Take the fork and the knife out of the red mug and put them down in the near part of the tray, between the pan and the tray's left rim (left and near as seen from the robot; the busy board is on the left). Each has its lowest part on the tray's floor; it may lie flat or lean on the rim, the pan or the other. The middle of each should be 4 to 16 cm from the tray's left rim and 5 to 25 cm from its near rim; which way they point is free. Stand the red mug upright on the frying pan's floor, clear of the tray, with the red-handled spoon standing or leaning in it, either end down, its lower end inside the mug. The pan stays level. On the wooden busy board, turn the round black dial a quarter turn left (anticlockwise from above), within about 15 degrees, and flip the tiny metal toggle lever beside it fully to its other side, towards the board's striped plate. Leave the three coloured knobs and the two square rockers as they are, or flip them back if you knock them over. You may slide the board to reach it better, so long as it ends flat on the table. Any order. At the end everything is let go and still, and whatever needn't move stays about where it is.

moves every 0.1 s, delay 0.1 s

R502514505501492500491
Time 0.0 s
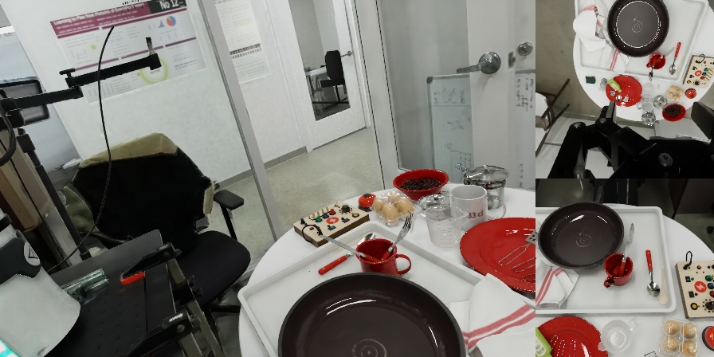C520 R505464362521598503450508586088e376402323

R504528510501484500491
R504526510502485499493
R506532513503482499491
R507535515503478499491
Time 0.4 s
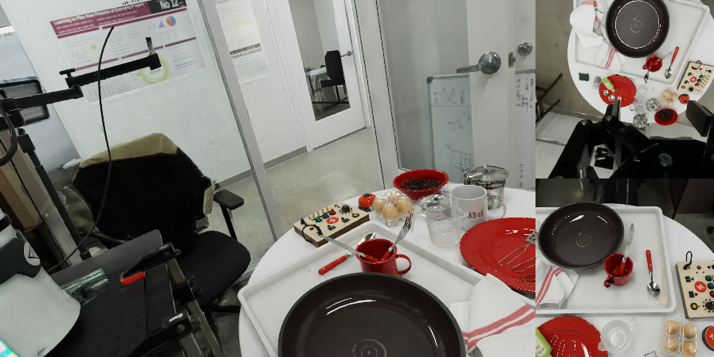C520 R505470363520598505441508580079e377402323

R505527512503482499493
R506531513503481499492
R507534515504478498491
R505526513503482498491
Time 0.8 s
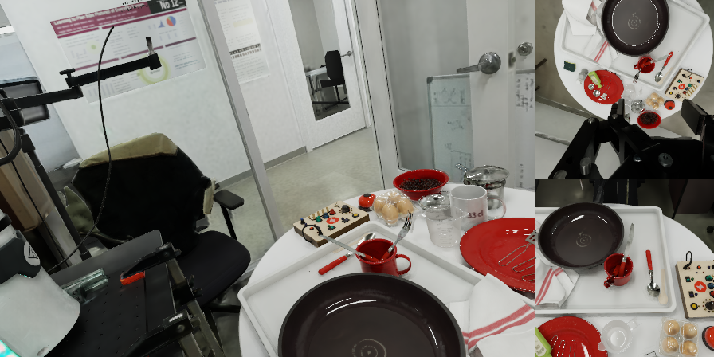C520 R507480367519598510426507567067e381401322

R506530513503481499489
R507533515503478499491
R506525513503483499493
R507530513503481499494
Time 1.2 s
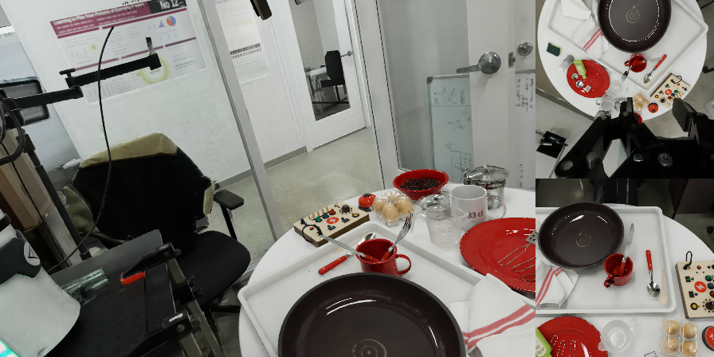C520 R508489370516597516415506552052e386400322

R508534515503478499494
R507526512503483498494
R508531513503481499500
R509534515503478499500
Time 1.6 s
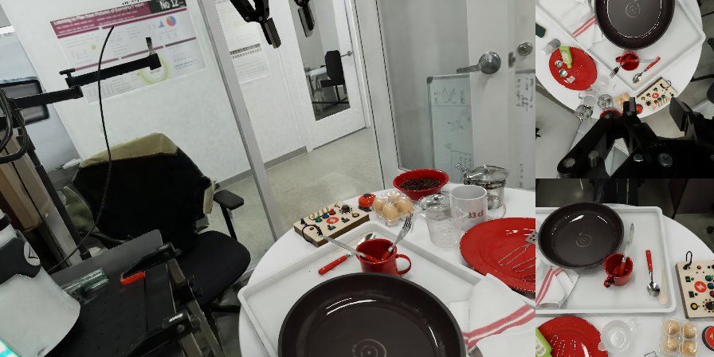C520 R508498374512597520407504535046e392400324

R508526512503483499500
R510530512502482499500
R511534514503479499500
R511525512502483499500
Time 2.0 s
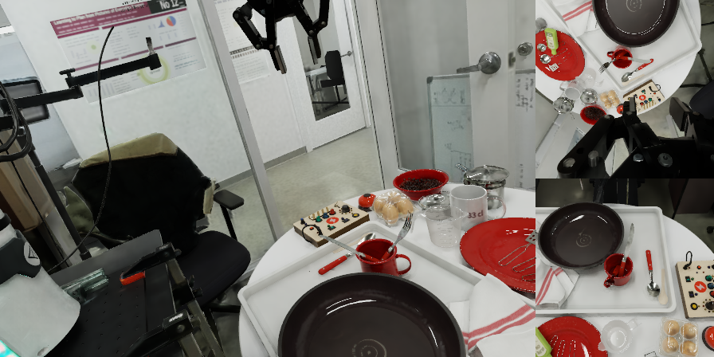C520 R509508377507597524402503517046e399400327

R513529513502481499500
R515532515502478499500
R515523513502483499500
R516529513501482499500
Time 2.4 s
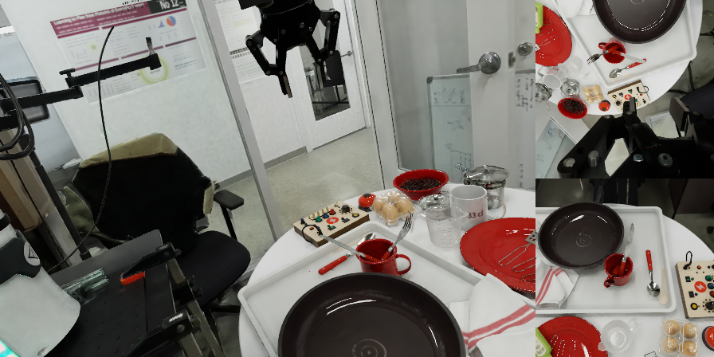C520 R509518380501596527400502498046e407401333

R516533514502479499500
R514525512502483499500
R515529513501481500500
R514533515502478501500
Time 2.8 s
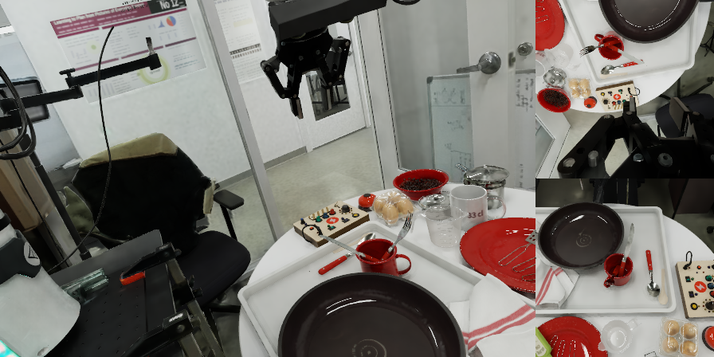C520 R511527383496596528402502480046e415403340

R512524514502482501500
R512529515502481501500
R512533517502478502500
R510524515502482502500
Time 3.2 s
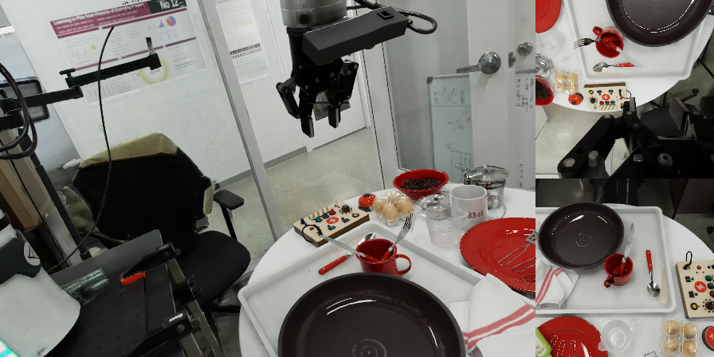C520 R512536386491596528408502462046e423407347

R512529515503481502500
R512533516503478502500
R511525513504483502500
R512529514503481502500
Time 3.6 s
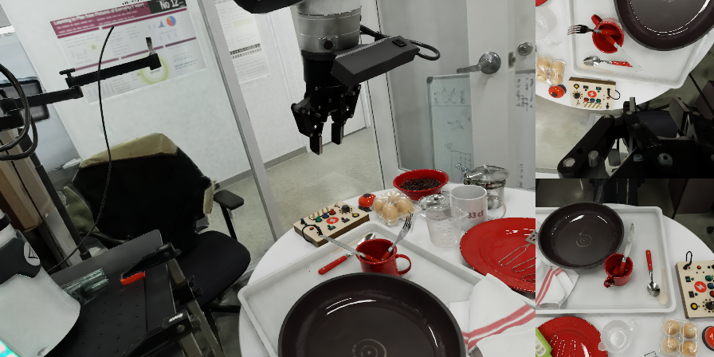C520 R513546390484595526417501445046e431412353

R512533516504478502500
R511524514504483502500
R511530515503481503500
R512534516503478503500
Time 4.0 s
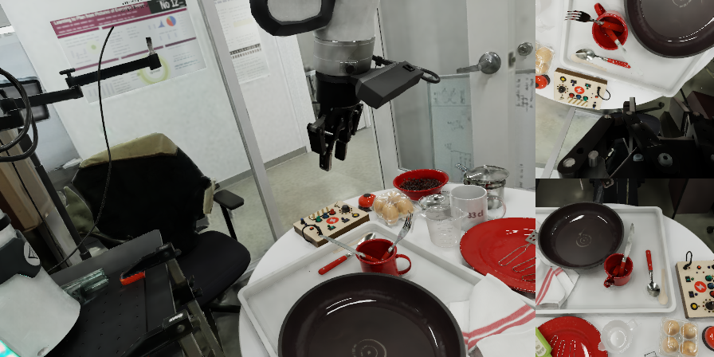C520 R515555393478595523428501430046e439418358

R511525513503483502500
R512530513502481502500
R512534513502477503500
R512539515502473503500
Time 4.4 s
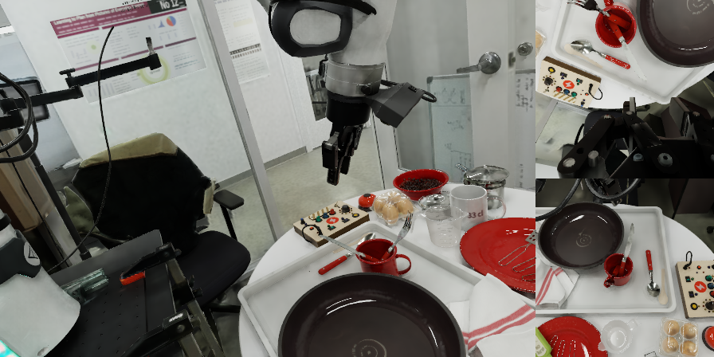C520 R516564396473594521442501419046e446426362

R513544516501472504500
R514547516501472504500e537552504
R515548517501471504500e537555501
R515544516501473504500
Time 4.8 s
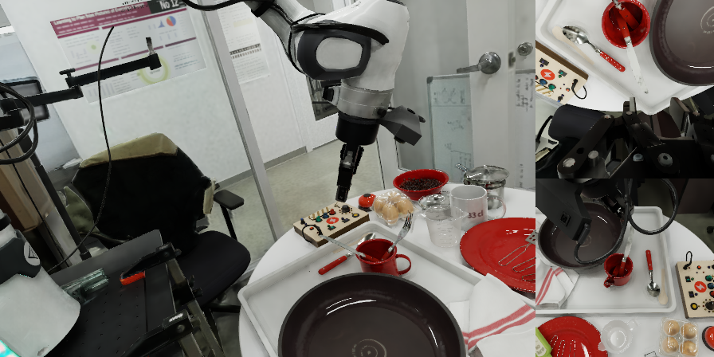C520 R517577400466593512466500406046e453437365

R515538514502476504500
R515532512501480503500
R512520509501486502500e520533490
R511515508501488502500e518529486
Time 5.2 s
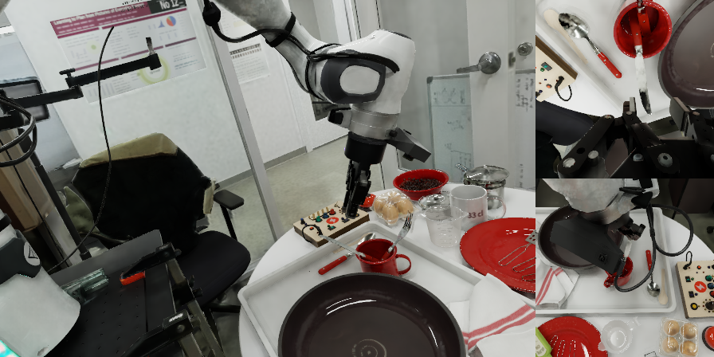C520 R519589404462593504488499401046e460450366

R510511507501490502500
R510510504501492502500
R508509504500493502500e513523488
R506509505500493502500e512522488
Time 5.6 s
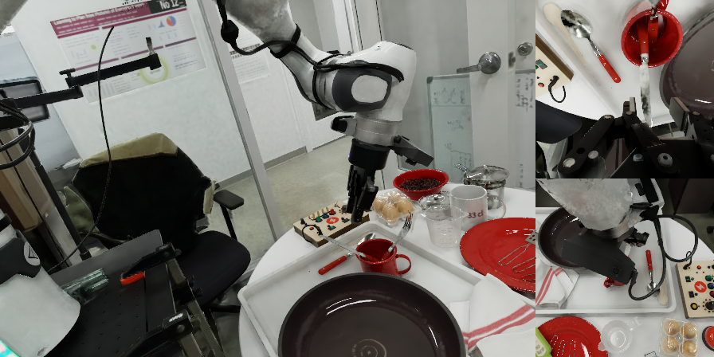C520 R520593405462592500499499400046e464456364

R506509506501494502500
R507508504501495502500
R506508503500495502500
R505505503500496502500e509519489
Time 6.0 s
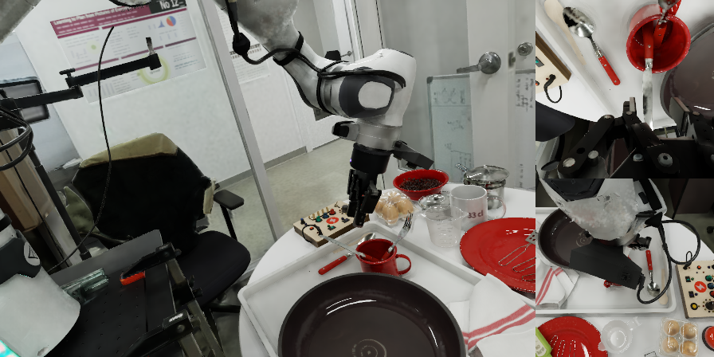C520 R521596407461592498505500400046e466460362

R504502503500496502500e508515489
R505500502
R505498499
R505498499
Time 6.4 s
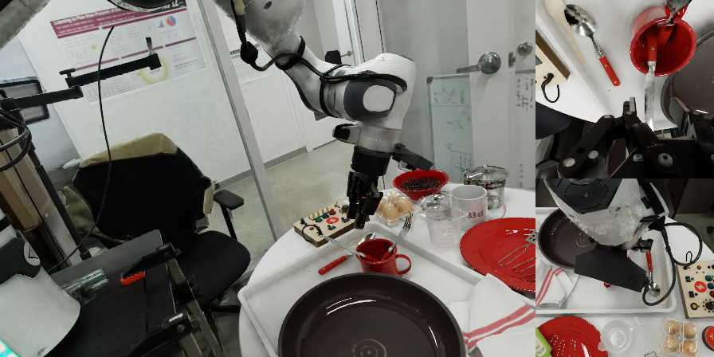C520 R521598407460592497509500400046e468463360

R503498500
R502498501
hold
hold
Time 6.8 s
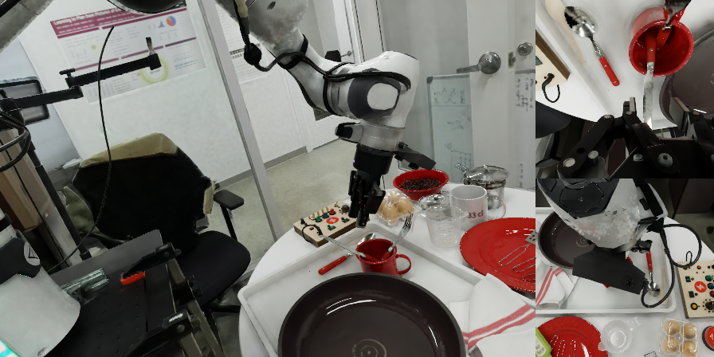C520 R522597407460591497509500400046e468464359

hold
hold
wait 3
R492510497500504500500
R485519494500507500500
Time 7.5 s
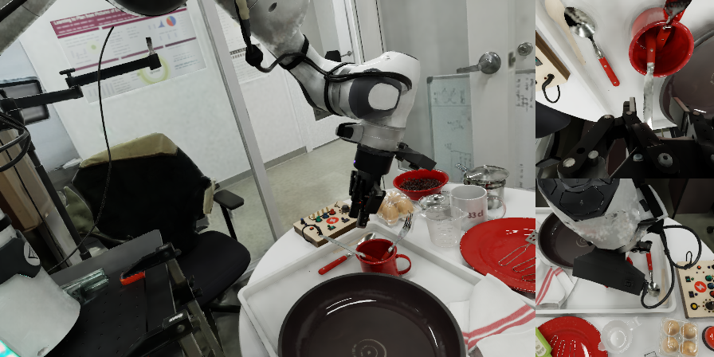C520 R522598407459591497508500400046e468465359

R481525493500509500500
R484521495501508499500e505499484
R486518498502506499500e505500484
R489515500502504498500
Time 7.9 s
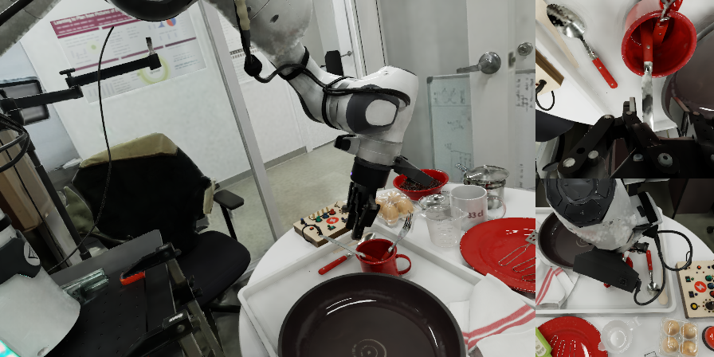C520 R518603405458591498502498400046e469467358

R491514500502502498500
R492514501
R492513501e503503492
R493512501e503503490
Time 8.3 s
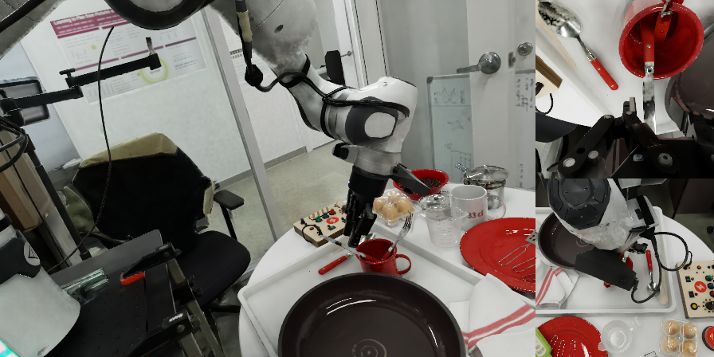C520 R516607405457590499499499400046e470468355

R494512501
R494512500502501498500
R494511500
R495508501
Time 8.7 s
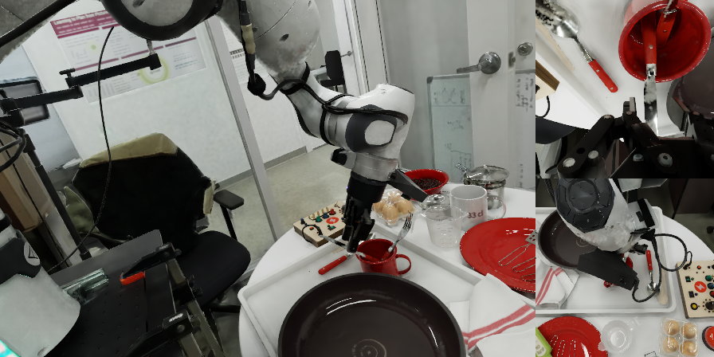C520 R514610405457591499499499400046e471470353

R496505502
R497503502
R498502501
R498502501
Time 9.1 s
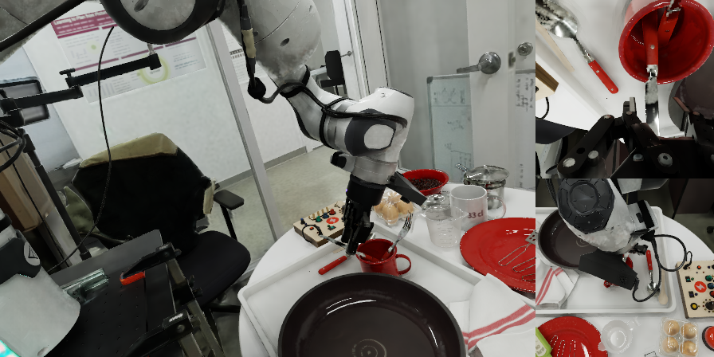C520 R514611405457590500499499400046e471471353

R498502500
R497501499
R497500498
R498498498
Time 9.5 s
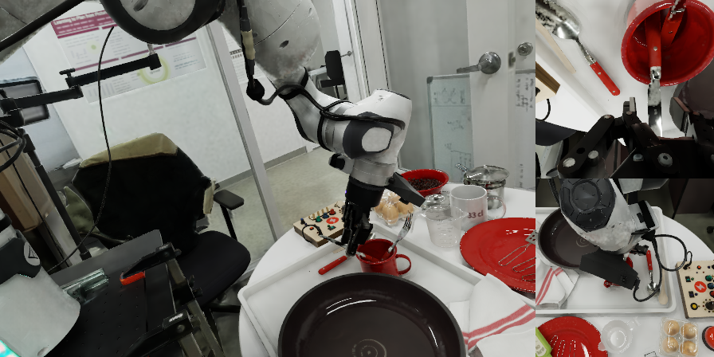C520 R514612406459591501499501400046e471471353

R499496498
R500495498
R500496499
R500498499
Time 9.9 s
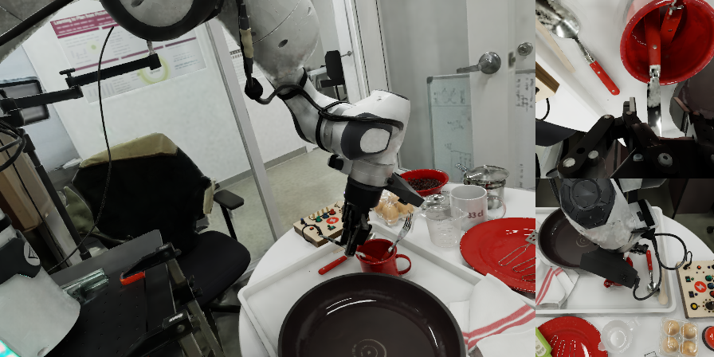C520 R513612406459591501499501400046e471470353

hold
hold
hold
hold
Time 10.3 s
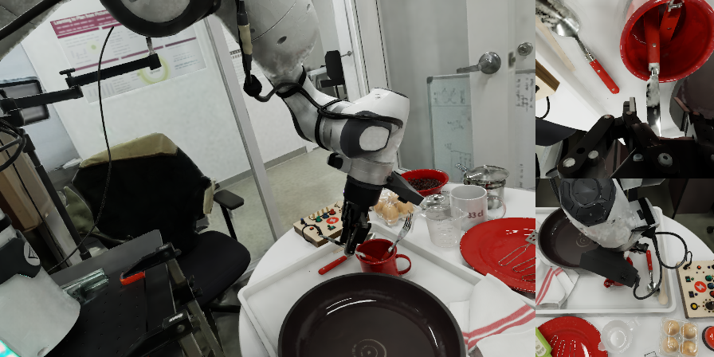C520 R513611405459591501499500400046e471470352

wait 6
R501501501500500500460
R501501501500500500460
R501501501500500500460
R501501501500500500467
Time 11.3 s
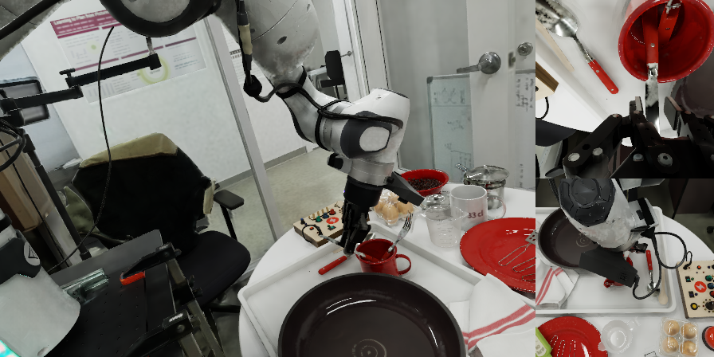C520 R513611405459591501499500400028e471470352

R501501501500500500478
R501501501500500500484
R501501501500500500484
R501501501500500500484
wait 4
R498495500
R495490499
R489481499
R483472498
R477458499500501498490
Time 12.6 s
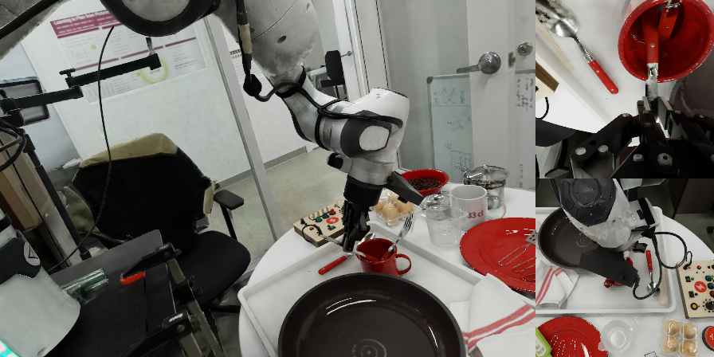C520 R513611405459591500499500400016e471468352

R472447499500501496490e488439481
R474437498500501491490e481425480
R478431495500500486490
R481445490500500489490
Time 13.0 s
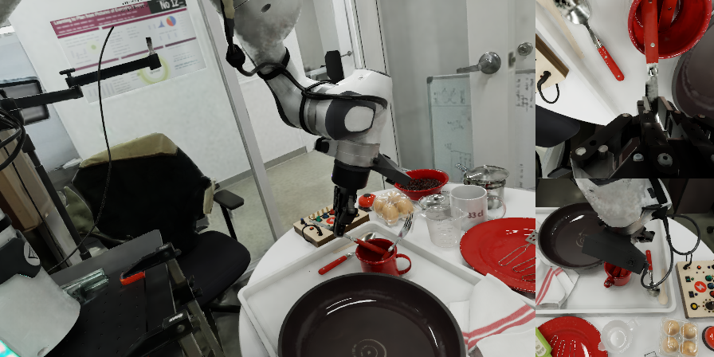C520 R510600408465594501498500400016e469457351

R481462488499499493490
R483478487499499497490
R486490489
R489495491
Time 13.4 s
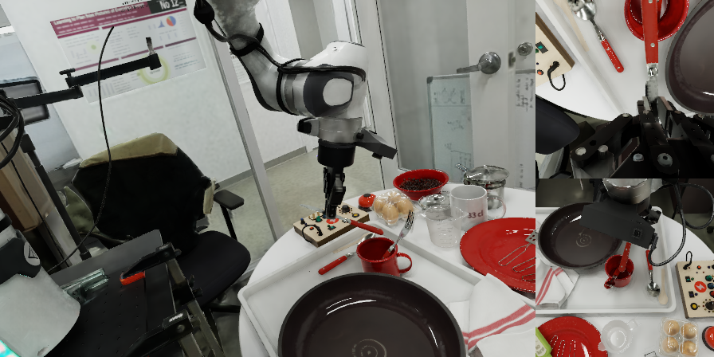C520 R508590408472596500499500400016e464445349

R491496492
R492494494
R493494497
R495495499
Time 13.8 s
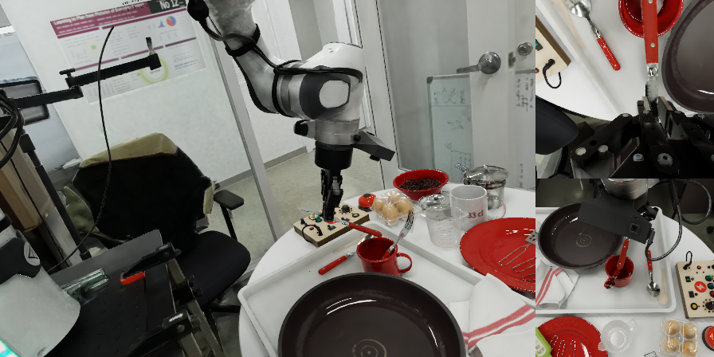C520 R507589405472596500499500400016e464444348

R498497501
hold
hold
R501502500
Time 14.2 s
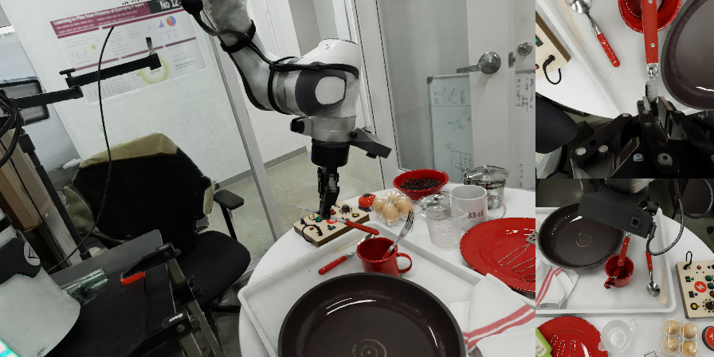C520 R506588405472596500499500400016e463442347

R501502500
R501502500
R501502500
R501502500
R501502500
R501502500
R501502500
R501502500
R501502500
R501502500
R501502501
R501502501
R502501501
R502501501
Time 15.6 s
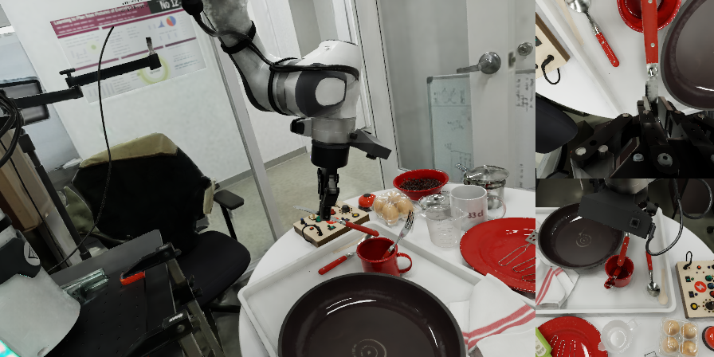C520 R505588405472596500499500400016e463442347

R502500501
R502500501
hold
hold
hold
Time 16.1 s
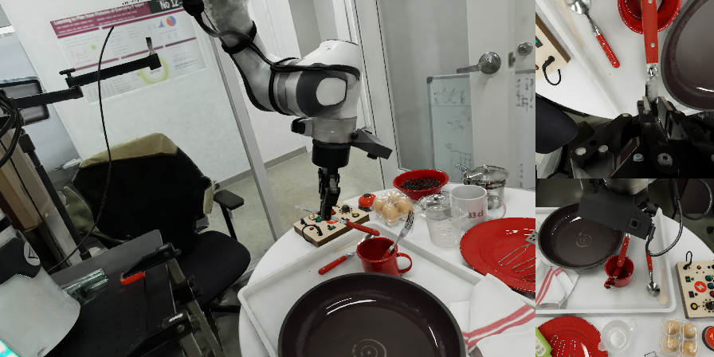C520 R506588405472596500499500400016e463442347

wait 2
R497503502500508498490
R495506503499516496490
R491508504499522495490
R486509503498525495490
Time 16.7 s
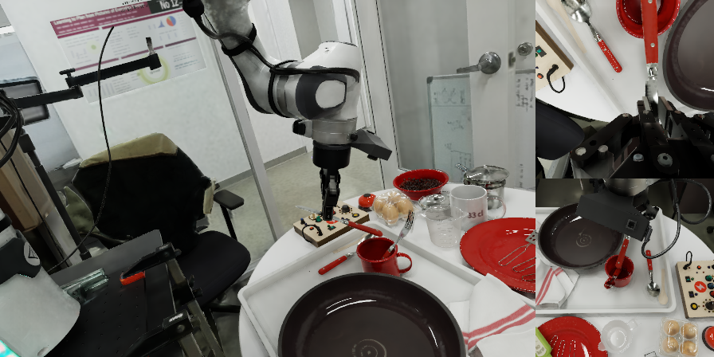C520 R507590406475597502490500400016e463443348

R484508503498527495490
R484506502498527495490
R484503501498528495490
R485501499497528495490
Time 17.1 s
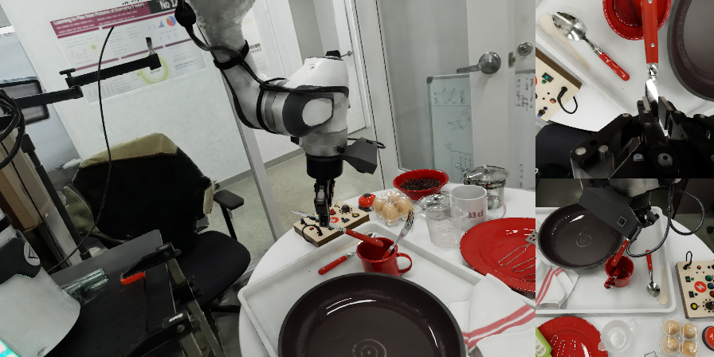C520 R504595409482598506466499406016e463443351

R485499498496528496490
R485498498496528496490
R485498498495528496490
R485498498495528496490
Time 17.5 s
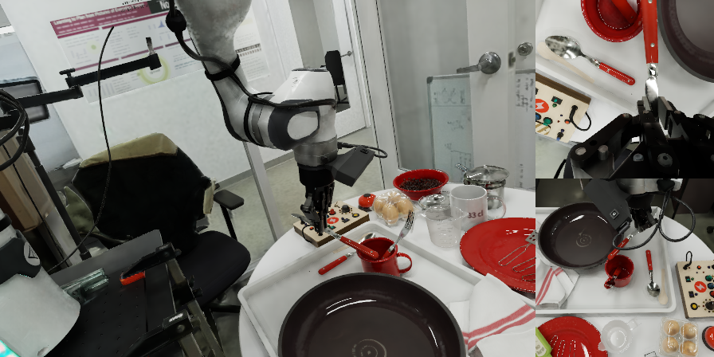C520 R502598410488599507442498419016e461443357

R485498498494528497490
R485498498494528497490
R486499498494529497490
R486499497494529497490
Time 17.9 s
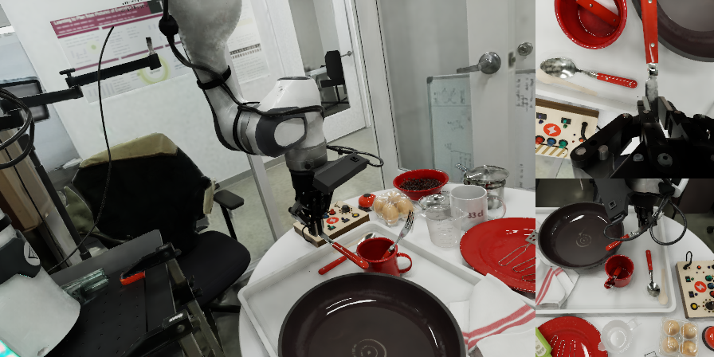C520 R499601412493600504422497437016e457442365

R486500497494529497490
R486501497494529498490
R486502497494529498490
R487503498494529498490
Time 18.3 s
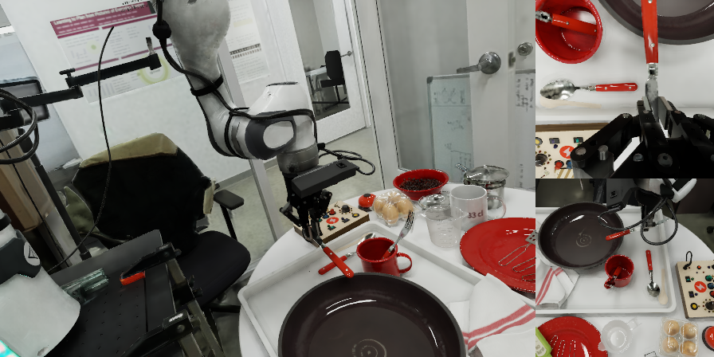C520 R497602413496600499409496458016e453442372

R487505498494528498490
R486508497494528498490
R486509497494529498490
R487510497494529498490
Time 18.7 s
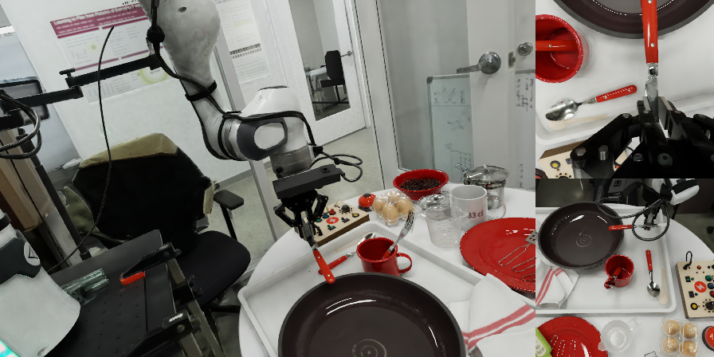C520 R494604414498600494401497484016e448443380

R488510498494529499490
R489510499494529500490
R490511500493529502490
R490511500493529503490
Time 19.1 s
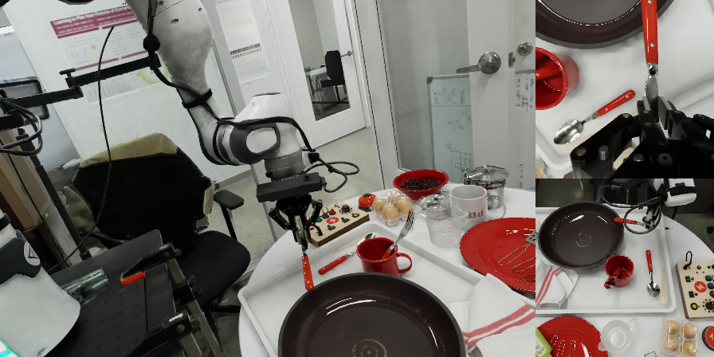C520 R491607415498599489401500515016e442446387

R490511500493529503490
R489512500493529504490
R488512499493529504490e500513507
R488512500494529505490e502513505
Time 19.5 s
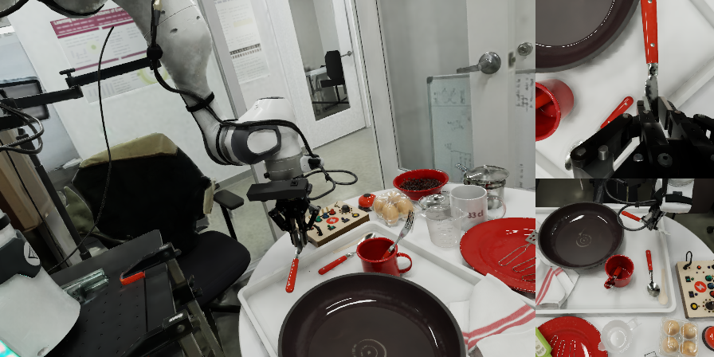C520 R489609416494599485407500538016e440448391

R489512500494530505490
R488512500494530506490
R490523500495523505490
R492532499496516504490
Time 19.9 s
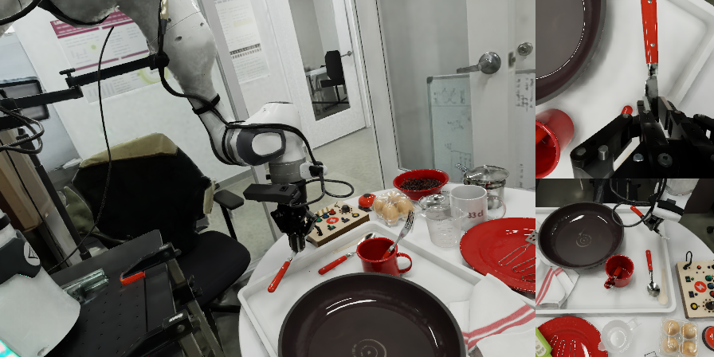C520 R486613417486597482423500564016e440453393

R493537498497511503490
R493530498498508503490
R494526499499506503490
R495522501499505503490
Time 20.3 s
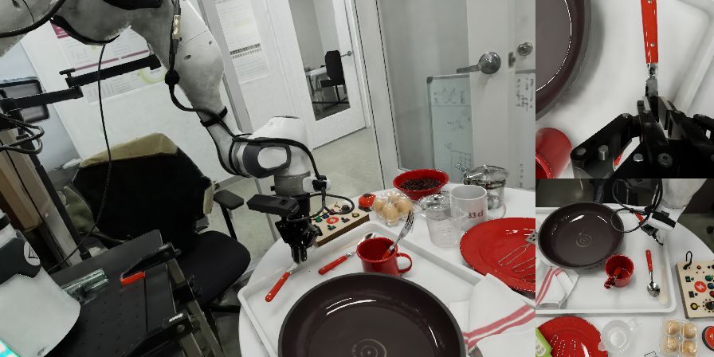C520 R485621416483597481429502570016e441460395

R495519502500504503490
R494517501500504503490
R493515501500504503490
R493514500500504503490
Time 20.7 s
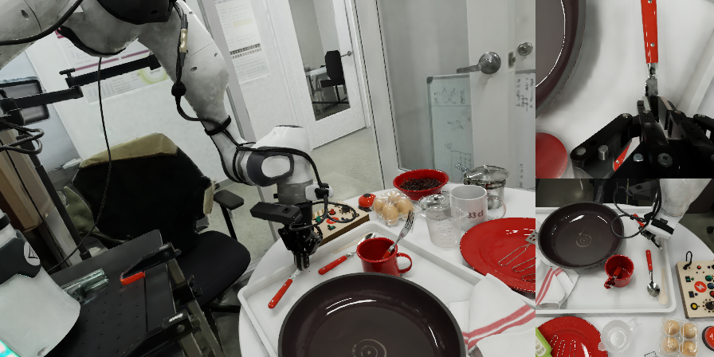C520 R486626416483597480429502570016e442465396

R494513500501504503490
R494513500501504503490
R494512500501505503490
R494509501501505503490
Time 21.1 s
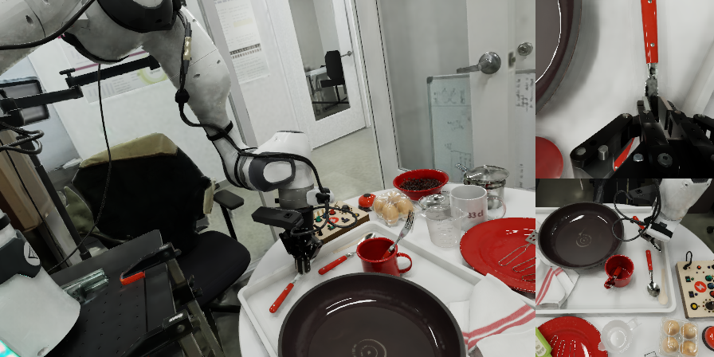C520 R486629416483596480429502570016e442468396

R494506501501505503490
R494504500501504503490
R493503500501504503490
R493502500501504503490
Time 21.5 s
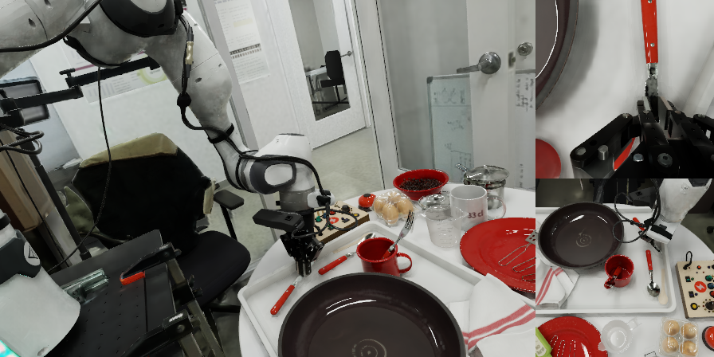C520 R486631417483597480429502570016e443470396

R494502499501504503490
R496501499501503502490
R498500498
R498499499
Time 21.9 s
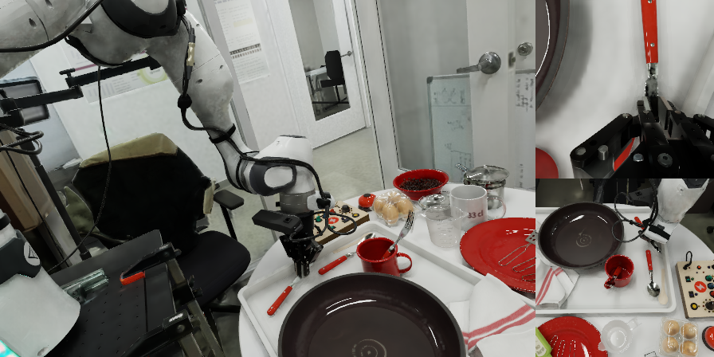C520 R484632417481596482431500573016e444470395

R498499500
R498498500
hold
hold
